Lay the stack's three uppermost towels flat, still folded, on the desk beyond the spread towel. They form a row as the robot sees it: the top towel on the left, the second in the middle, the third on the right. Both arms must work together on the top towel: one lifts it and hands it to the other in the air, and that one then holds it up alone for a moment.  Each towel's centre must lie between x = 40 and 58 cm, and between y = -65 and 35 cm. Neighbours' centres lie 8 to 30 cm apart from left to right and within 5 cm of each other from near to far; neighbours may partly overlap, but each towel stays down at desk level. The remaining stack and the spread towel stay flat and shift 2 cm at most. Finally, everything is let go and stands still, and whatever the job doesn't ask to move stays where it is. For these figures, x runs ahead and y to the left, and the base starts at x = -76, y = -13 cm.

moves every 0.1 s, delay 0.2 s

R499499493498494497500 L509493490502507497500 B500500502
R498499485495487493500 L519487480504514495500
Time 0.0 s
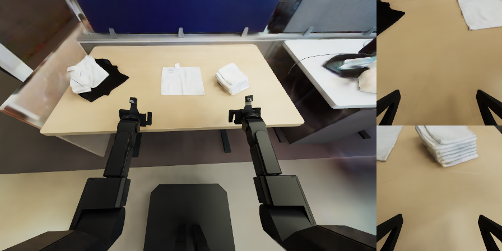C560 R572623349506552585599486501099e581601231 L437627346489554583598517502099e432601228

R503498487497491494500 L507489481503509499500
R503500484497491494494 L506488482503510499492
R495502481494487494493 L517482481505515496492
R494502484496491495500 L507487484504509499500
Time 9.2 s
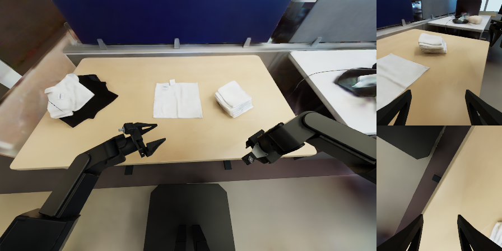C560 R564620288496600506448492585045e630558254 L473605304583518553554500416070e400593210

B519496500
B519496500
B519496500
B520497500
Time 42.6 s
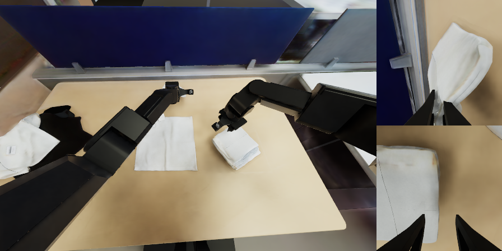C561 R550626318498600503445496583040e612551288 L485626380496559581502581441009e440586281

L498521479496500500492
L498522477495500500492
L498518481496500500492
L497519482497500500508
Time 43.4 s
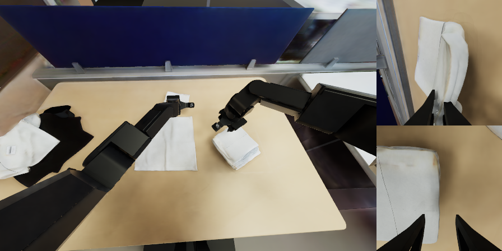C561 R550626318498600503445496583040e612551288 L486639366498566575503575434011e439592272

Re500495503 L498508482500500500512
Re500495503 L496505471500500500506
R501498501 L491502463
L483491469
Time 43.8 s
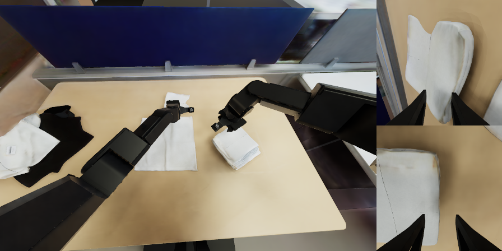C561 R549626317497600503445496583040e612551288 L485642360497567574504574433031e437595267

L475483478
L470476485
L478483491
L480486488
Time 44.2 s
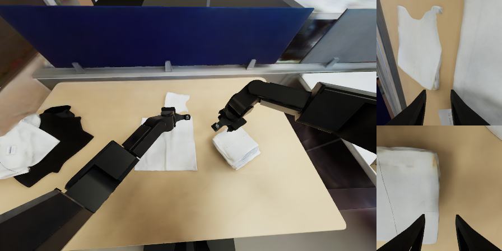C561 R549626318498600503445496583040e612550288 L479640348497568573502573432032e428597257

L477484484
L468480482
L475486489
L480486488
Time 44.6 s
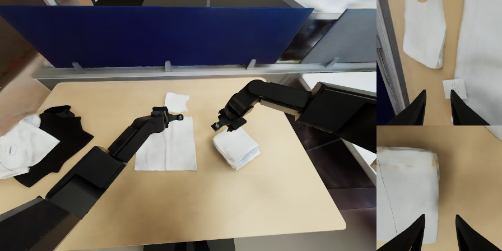C561 R549626318498600503445496583040e612550288 L471634343497568574503574432032e420596252

L478484484
L469482483
L476486489
L483488490
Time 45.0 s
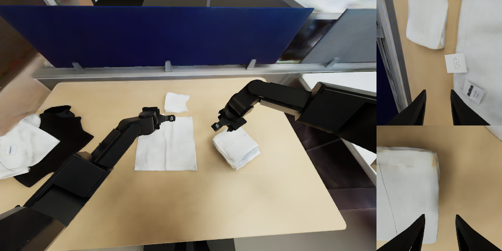C561 R549626318498600503444496583040e612550288 L462628338498568574503574433032e412593247

L487490489
L482490490
L484492492
L489493493
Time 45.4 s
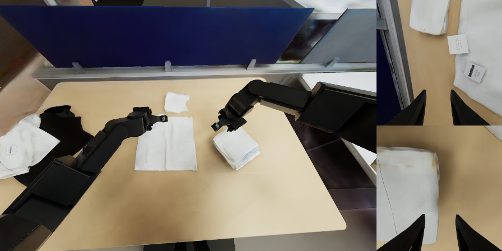C561 R549626318498600503444496583040e612550288 L456623335498567574503574433032e406591242

L491496493
L491496494
L491496494
L491496495
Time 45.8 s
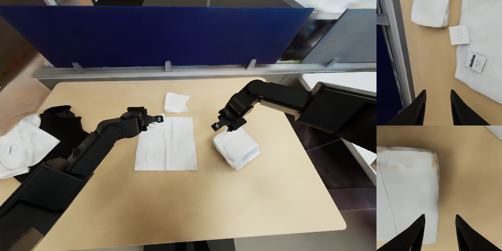C561 R549626318498600503444496583040e612550288 L452621333497567574503574433032e403589240

L491497494
L493498495
L495499496
L497500498
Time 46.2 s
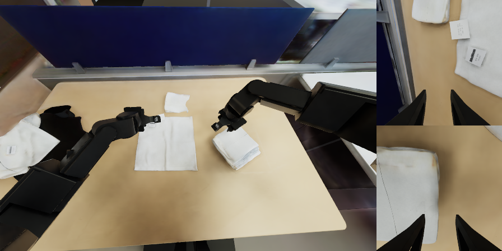C561 R549626318498600503444496583040e612550288 L450619332497567574503574433032e401588239

L497500498
L497500497
L497500498
L497500498
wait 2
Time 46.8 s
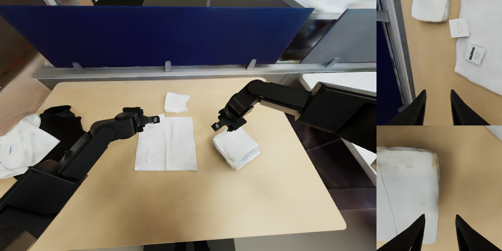C561 R549626318498600503444496583040e612550288 L449619331497567574503574433032e400587238

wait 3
R501503499
R502506499
R503507499
R504508498
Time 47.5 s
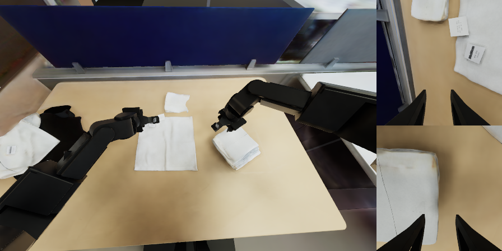C561 R549626318497600503444496583040e612550288 L449619331497567574503574433032e400587238

R504510497
R504511496
R505512495
R505513496
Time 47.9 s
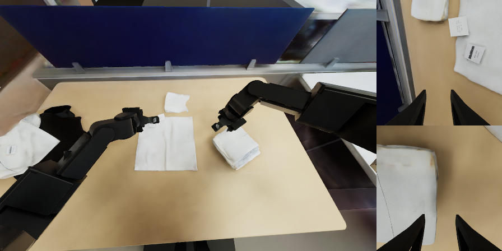C561 R549627318497600504443495582040e612550288 L449619331497567574503574433032e400587238

R505511496
R504512497
R504512498
R504511497
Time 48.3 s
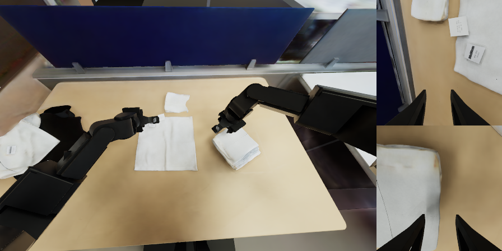C561 R550629318497600504443495582040e612552288 L449619331497567574503574433032e400587238

R503511496
R502512497
R503511497
R504511497
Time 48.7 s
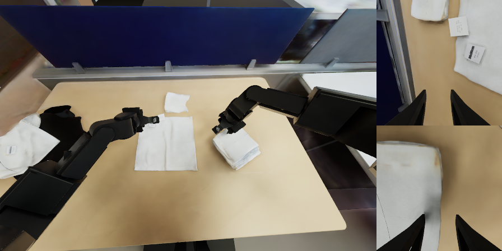C561 R551632318497600504444495582040e612552287 L449619331497567574503574433032e400587238

R503512498
R502511497
R502513496
R502515495
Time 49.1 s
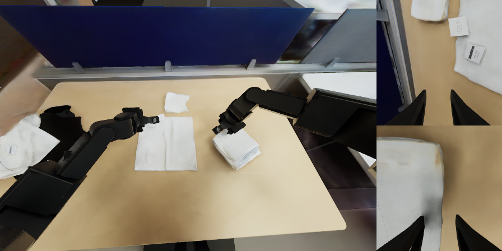C561 R551633318497600504444495583040e612553287 L449619331497567574503574433032e400587238

R500500500500500500500
R500500500
hold
R501503499
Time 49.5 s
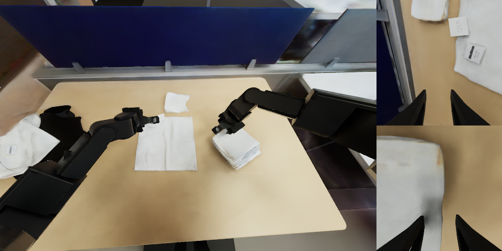C561 R551634319497600505444494583040e611553287 L449619331497567574503574433032e400587238

R500502499
hold
R500501500500500500460
R500502500500500500460
R500501500500500500476
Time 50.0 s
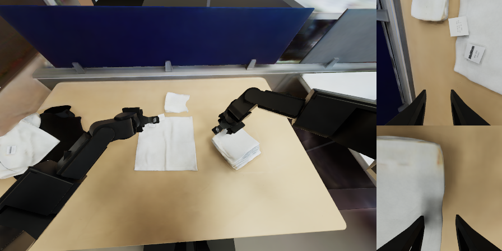C561 R551634319497600505444494582032e611553287 L449619331497567574503574433032e400587238

R500501500500501500492
R500501500500501500492
R499501500500500500492
R498494500
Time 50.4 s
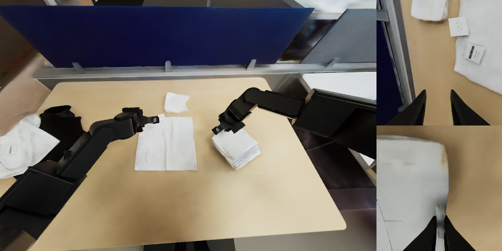C561 R551634319497600505444494582009e611553287 L449619331497567574503574433032e400587238

R498486502
R495483506
R494481513
R494484513
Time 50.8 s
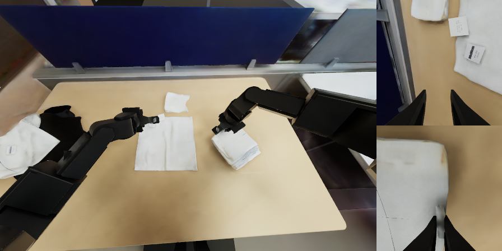C561 R551632318498600503444496583009e611553287 L449619331497567574503574433032e400587238

R496490509
R499495504
R499495504
R500495504
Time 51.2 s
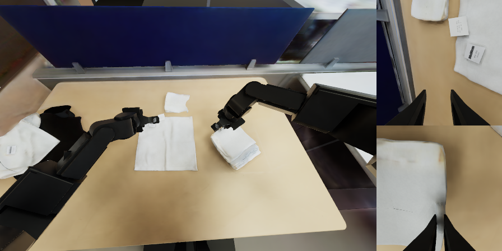C561 R549629320497600504444495582009e611551289 L449619331497567574503574433032e400587238

R500496504
R500496504
R500497503
R500498502
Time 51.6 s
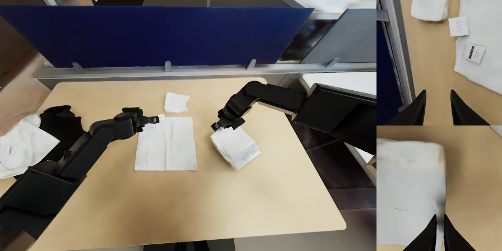C561 R549629320497600504444495582009e611551289 L449619331497567574503574433032e400587238

hold
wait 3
R495499515504506502492
R490499529508513505492
R492501522505509503492
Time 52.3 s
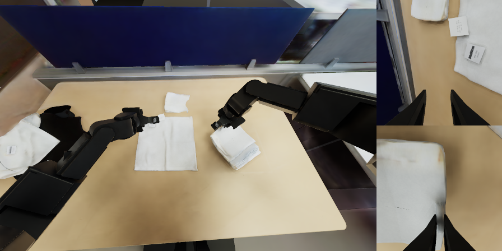C561 R549628322497600506445493583009e611551289 L449619331497567574503574433032e400587238

R494507519505508502492
R492511527508511503492
R494512517504508503492
R495518513504508502492
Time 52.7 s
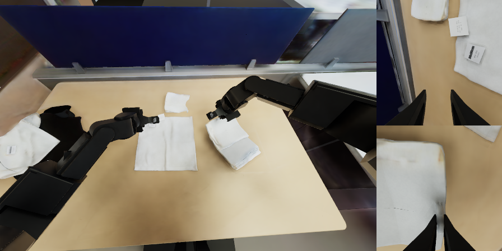C561 R545626334493598519459479589009e609552290 L449619331497567574503574433032e400587238

R495521522508510502492
R495520514505508502492
R494520515505508501492
R495521523508510502492
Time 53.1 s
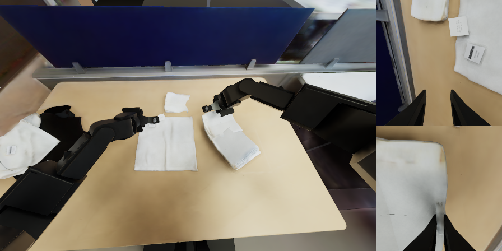C561 R543629345491594532471467590009e605556290 L449619331497567574503574433032e400587238

R495520515505508502492
R496521514505508501492
R497521523508510502492
R497520515504508502492
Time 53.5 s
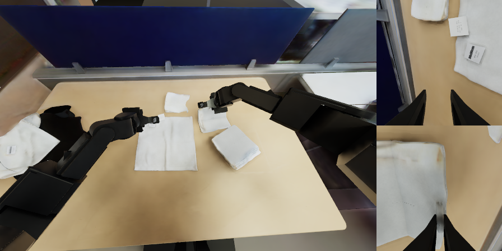C561 R540633356493589544483455588009e600560291 L449619331497567574503574433032e400587238

R498519515503504500492
R500518524506503500492
R501517516503503499492e482509503
R502516518503502498492
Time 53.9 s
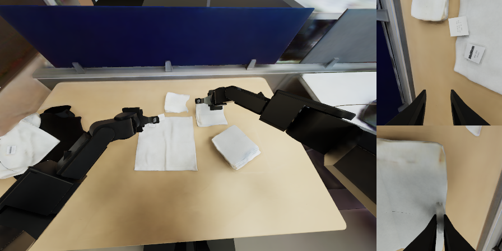C561 R538636366493583555493445583009e593563293 L449619331497567574503574433032e400587238

R501513527506503500492
R504514519504503498492
R503510522505502498492
R504508531507502499492
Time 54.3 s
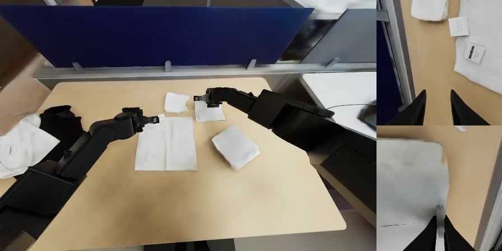C561 R537640376494579561496438579009e584565296 L449619331497567574503574433032e400587238

R504509522504502497492
R505509513502502496492
R505509512503501498492
R508507508502501497514
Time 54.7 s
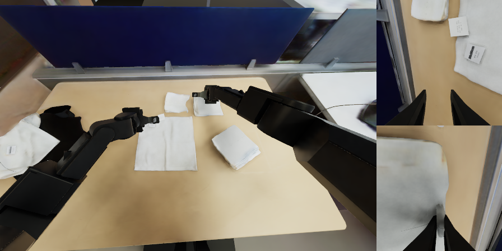C561 R536641386495573568498432573009e574564299 L449619331497567574503574433032e400587238

R505504501500500497500
R503502499
R502502499500499498491
R502502499500499498490
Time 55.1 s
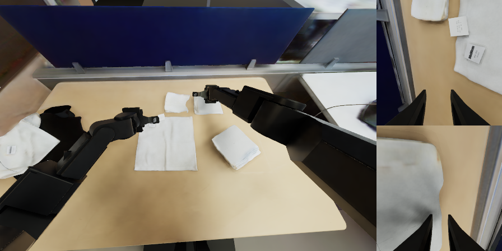C561 R537643389496572569499431572020e569564300 L449619331497567574503574433032e400587238

R503502499500499498494
R502501499
hold
hold
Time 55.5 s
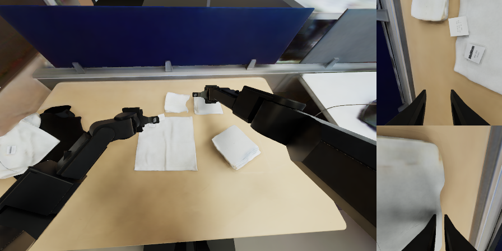C561 R537643389496572569498431572010e569564300 L449619331497567574503574433032e400587238

R500500500500500499520
R500500500500500500520
R501480490500500500519
R502460480500500500509
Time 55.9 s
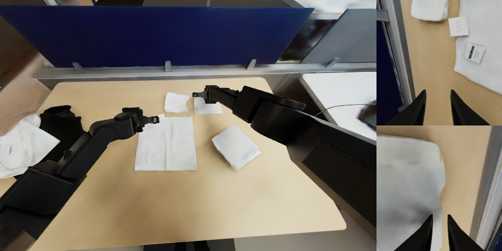C561 R537643389496572569497431572024e571563300 L449619331497567574503574433032e400587238

R495457471498493503507
R493468463493491502500
R490480461491490501500
R490485463491489501500
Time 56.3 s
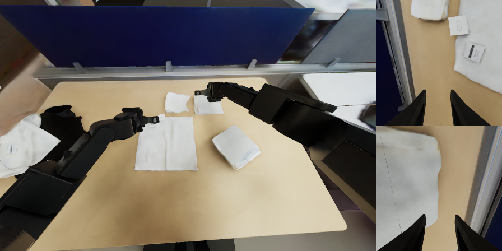C561 R540632380499576565493435575039e586561297 L449619331497567574503574433032e400587238

R496490472493492500500
R502489473493492499500e519498491
R502490467490491499500e519497491
R499490473493494501500
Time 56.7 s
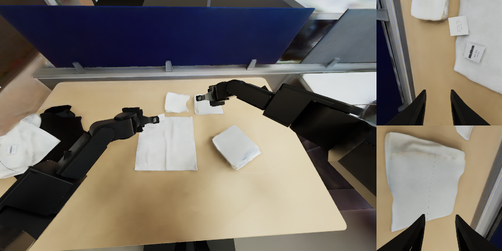C561 R539629365493584554480446582039e597559294 L449619331497567574503574433032e400587238

R501493472493493499500
R501494465489491499500
R502493471492492499500
R504490474493493498500
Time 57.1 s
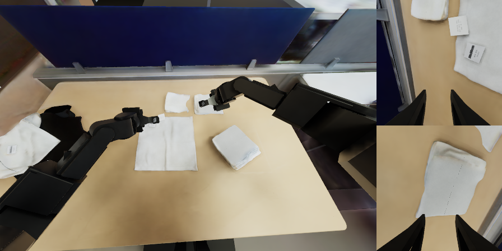C561 R540627352490591540469459586039e602557291 L449619331497567574503574433032e400587238

R503491467491491498500
R502493473493492498500
R504494471492492498500
R504495466490491497500
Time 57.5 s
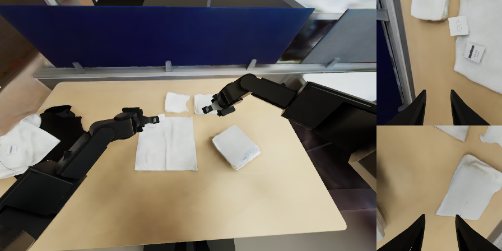C561 R542624340490596527458471586039e606555290 L449619331497567574503574433032e400587238

R505495473492493497500
R506501478494496498500
R508504478495497498500
R509507477495498498500
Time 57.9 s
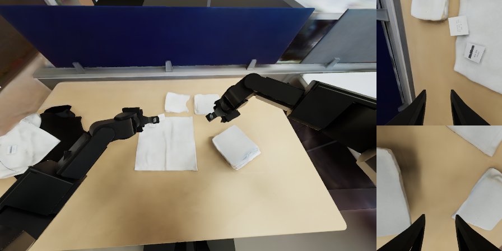C561 R543623329492599514449484584039e609553289 L449619331497567574503574433032e400587238

R505506484496499499500
R504508485496499499500
R505511484496499499500
R506512484496500499500
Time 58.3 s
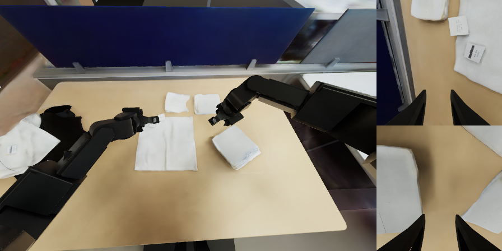C561 R546624324495599510446488584039e611552288 L449619331497567574503574433032e400587238

R506512484496500499500
R504510485496500499500
R504509486496500499500
R504509486496500500500
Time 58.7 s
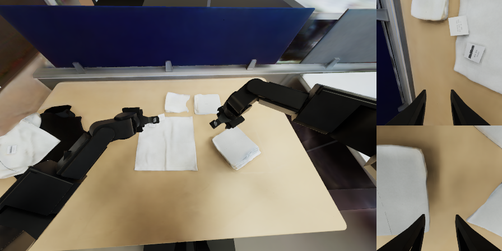C561 R548626321496600508446492584039e611553287 L449619331497567574503574433032e400587238

R505510485496500500500
R504509487497500500500
R501507489
R500505491
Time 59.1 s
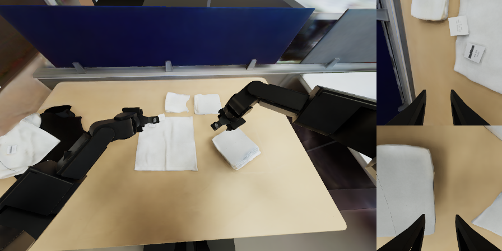C561 R549627319497600506446494584039e612553287 L449619331497567574503574433032e400587238

R500505491
R501505492
R501505492
R501504494
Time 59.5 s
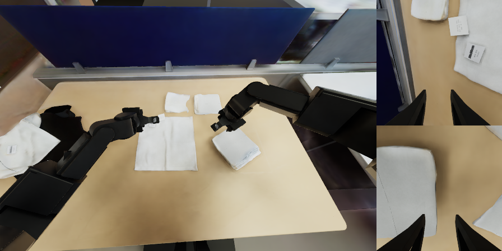C561 R549628319497600505446494584039e612553286 L449619331497567574503574433032e400587238

R500502497
hold
hold
hold
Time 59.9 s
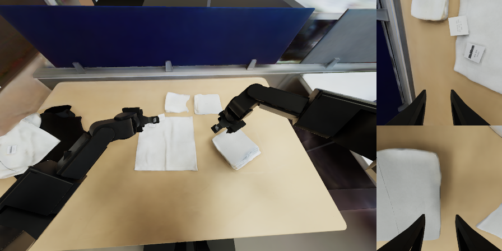C561 R550629317497600504446495584039e612554286 L449619331497567574503574433032e400587238

R501503500
R501506500
R502506501
R502506502
R501506504
R501506503
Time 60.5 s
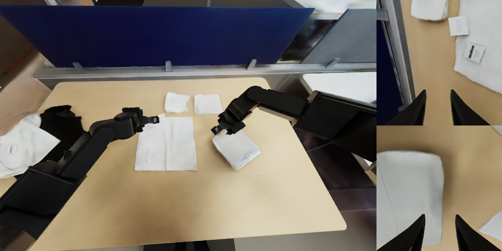C561 R550631316497600504445495583039e612555285 L449619331497567574503574433032e400587238

R501506503
R501507504
R501506504
R500505504
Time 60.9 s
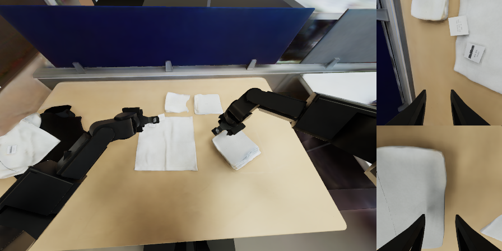C561 R551633316497600504445495584039e612556285 L449619331497567574503574433032e400587238

R500506504
R499505503
R498505502
R497506503
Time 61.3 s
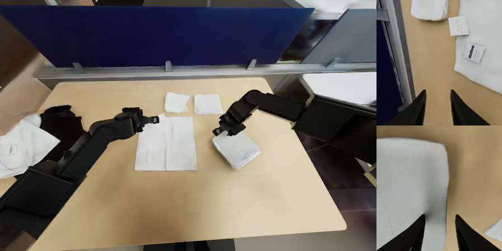C561 R552635317498600504446496584039e612557285 L449619331497567574503574433032e400587238

R497508503
R498510502
R500500500500500500500
R500500500
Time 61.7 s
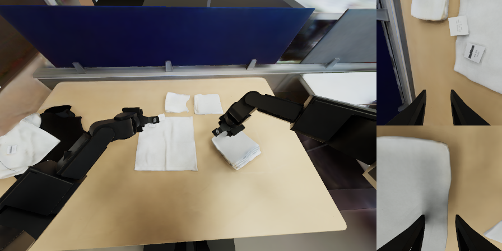C561 R552637317497600504445495584039e612557285 L449619331497567574503574433032e400587238

hold
R498501501
hold
R498500501
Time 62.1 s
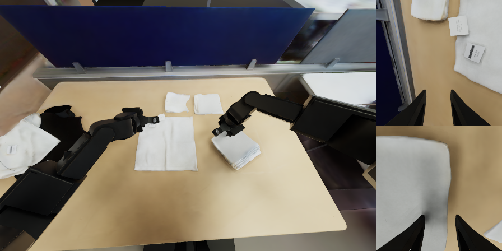C561 R552637317497600504446495584040e612557285 L449619331497567574503574433032e400587238

R498500501500500501461
R498500501500500501461
R499500502501500500476
R499499501500500500492
R500500501500500500492
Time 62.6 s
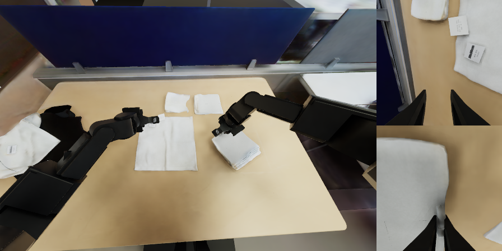C561 R552637317497600504445495584009e612557284 L449619331497567574503574433032e400587238

R500500500500500500492
R499492502
R498485503
R495481508
R492478515
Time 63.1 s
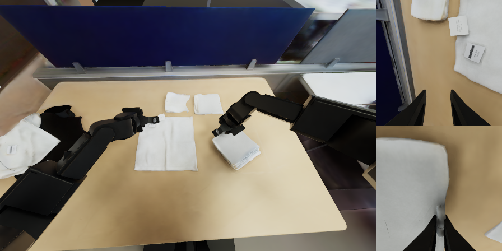C561 R552637316498600503446496584009e612557285 L449619331497567574503574433032e400587238

R494482516503500501492
R495488512503500501492
R495492507
R495492507
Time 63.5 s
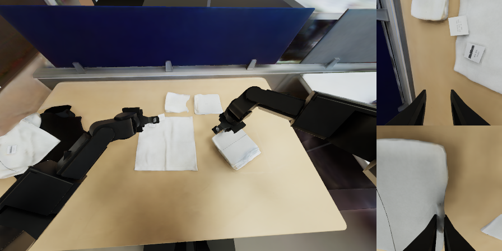C561 R552633318498600503446497584009e612556286 L449619331497567574503574433032e400587238

R496493507
R495493507
R496493507
R497494505
